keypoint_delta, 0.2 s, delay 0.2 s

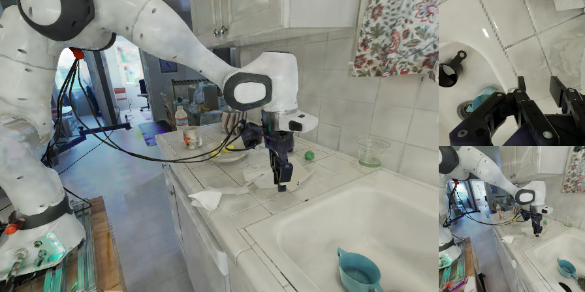R 147 336 521, 5 100 -3, -3 3 100, 36. Camera 614, -3 37 93, 100 7 0

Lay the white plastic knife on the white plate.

R456497564519501513480500495
